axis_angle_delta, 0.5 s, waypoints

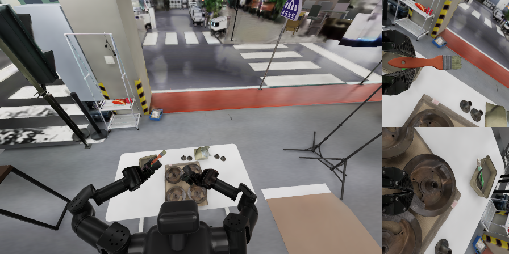R 495 3 70, 46 54 -71, 77 -64 0, 0. L 566 221 216, 81 -9 -58, -51 -59 -63, 22. Camera -67 -39 1278, 69 -4 -73, -5 -100 0

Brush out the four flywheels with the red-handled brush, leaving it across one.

right position: -0.2 0.0 -0.3; rotation: 0.04 0.78 0.62 0.4
left position: -1.9 -5.0 0.1; rotation: 0.79 -0.24 -0.57 47.0; gripper: 0.0
